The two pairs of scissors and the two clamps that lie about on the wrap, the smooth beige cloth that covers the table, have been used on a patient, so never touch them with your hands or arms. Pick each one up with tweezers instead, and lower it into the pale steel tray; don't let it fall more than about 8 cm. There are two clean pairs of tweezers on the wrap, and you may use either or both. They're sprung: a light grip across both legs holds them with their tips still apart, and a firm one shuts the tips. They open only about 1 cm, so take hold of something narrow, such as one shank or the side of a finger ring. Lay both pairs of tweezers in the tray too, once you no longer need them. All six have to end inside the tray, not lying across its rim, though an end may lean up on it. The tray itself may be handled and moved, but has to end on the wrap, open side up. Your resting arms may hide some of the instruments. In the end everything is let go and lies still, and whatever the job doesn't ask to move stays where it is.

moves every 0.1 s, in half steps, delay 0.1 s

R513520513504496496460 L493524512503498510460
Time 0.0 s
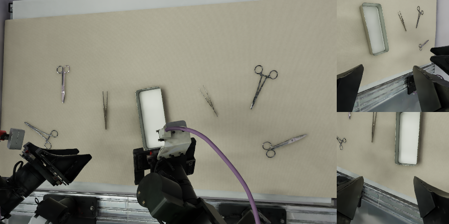C580 R466656234457568559589544514084 L421653231554557562576436493084

R526538526505492492460 L486550527503496520460
R543566545511486485469 L473588548506494536470
R552570561519482483495 L466606566513492545500
R555576573527474480500 L461622583519492555500
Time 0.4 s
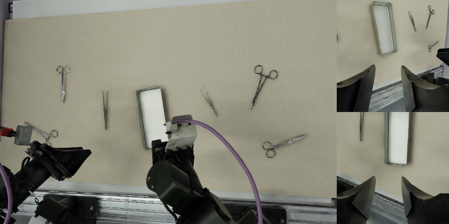C580 R472666237461572557591539514043 L419662233546563562582443496044

R555578581533468480500 L458624593524492559500
R554578589535464480500 L458618599528492560500
R554584593537462478500 L457614607532492560500
R550584595537462478500 L460594603534492556500
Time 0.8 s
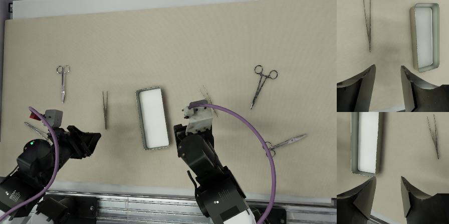C580 R484683247465573559594526523042 L413688242523575562596471499044

R550582595539460476500 L464580600535492550500
R542566592539464480500 L473552588533494540500
R536554588537466482500 L479532577532496532500
R525534575535470486500 L488502559527498520500
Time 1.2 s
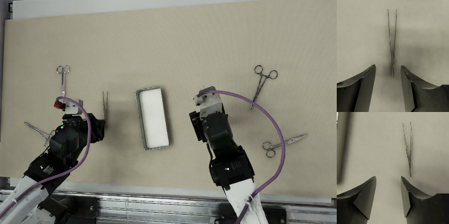C580 R495700256467574559592512537042 L407707252503575566600496500044

R518520565531474490500 L495486542523498511500
R507502548526480494500 L500478528518498505500
R498490534522486499500 L501482518512498503500
R493484522516490501500 L501488512508500503500
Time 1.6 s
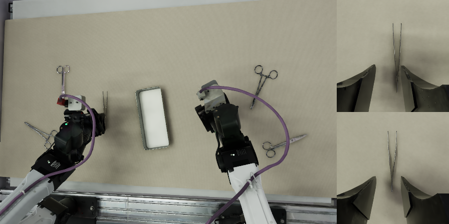C580 R498706263466570562589503545042 L406708257499570572600501501044

R493486516512492501500 L499490510508500501500
R495488512508494501500 L499490510506500502500
R495490510508494501500 L500494506
R497492508506496502500
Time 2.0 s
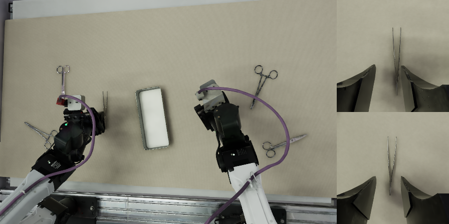C580 R498705264464568564588501548042 L406707258498567574600502501044

R498494506
R500498504
hold
hold
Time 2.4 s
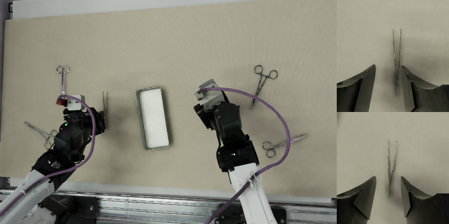C580 R497704265462566565587501550042 L406706258497567574600503501044

hold
hold
R498514504498504500483 L510512499500498500483
R497524510498508500483 L516524501500496500483
R497524512500508500488 L516524501500496500488
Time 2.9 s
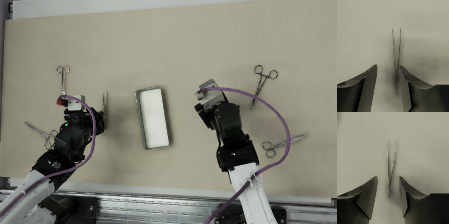C580 R497705266462566565587501550032 L407707258498567575600503501033

R497524512500510500500 L514528501500494498500
R497516512502510500500 L510522503502492496500
R495514514502510500500 L510520503502492496500
R495510508502508500500 L506518502500492496500
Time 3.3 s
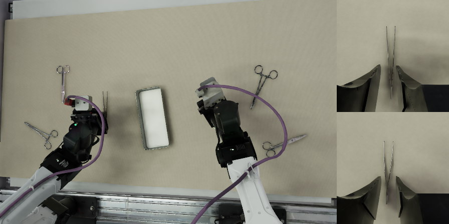C580 R498709267465567565588500547026 L409710258497567574600504501027

R494510504500508502500 L502516502500494498500
R492510502502506502500 L500518502500494498500
R492514501 L500520502
R494516498 L498522500
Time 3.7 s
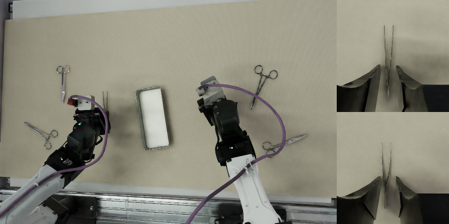C580 R498710268466566566589500546026 L410712259496567574600504502027

R494514498 L498520498
R492506501 L498514500
R492502501 L498510500
R494504498 L500508500
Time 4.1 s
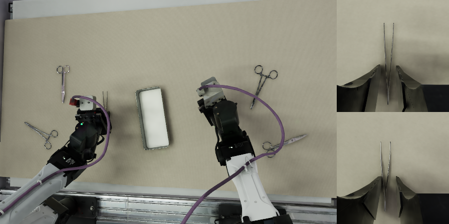C580 R498713268466566567589500546026 L410715258496567574600504502027

R494504496 L498506500
R494504496 L498508498
R494504496 L498508498
R494504496 L498508498
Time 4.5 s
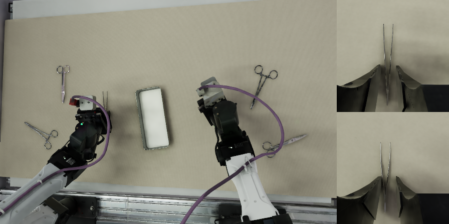C580 R498713269466566567589500545026 L410715259496567574600503502027

R496504496 L498504498
R500504496
R502504498
R500504498
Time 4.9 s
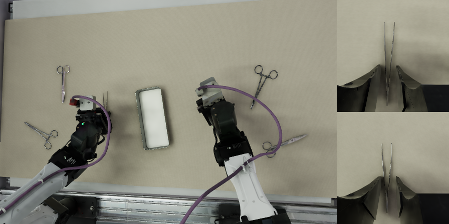C580 R497713269467566568590500544026 L410715258495567574600503504027

R500504496
R500502498
R500502498
R502502498
R500502498
R500502498
R500502498
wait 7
R502502498498500500483 L500500500500500500482
R502502498498500498483 L500500500500500500482
R500502496498498500487 L500500500500500500488
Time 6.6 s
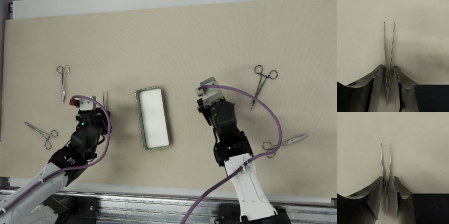C580 R497713269467566568590500544015 L410715258495567574600503504015

R498502496
R498502496
R498502496
R498502496
